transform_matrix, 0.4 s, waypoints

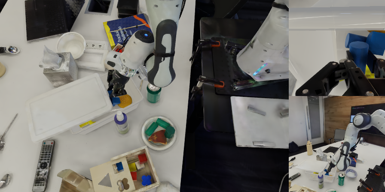R 595 123 63, 44 21 -88, -53 84 -7, 28. Camera 410 547 894, 3 -45 -89, -100 -8 0
matrix: -0.726 -0.532 0.436 0.595 -0.494 0.844 0.207 0.123 -0.478 -0.065 -0.876 0.063; gripper: 0.028

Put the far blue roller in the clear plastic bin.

matrix: -0.726 -0.533 0.436 0.593 -0.495 0.844 0.208 0.121 -0.478 -0.065 -0.876 0.067; gripper: 0.041
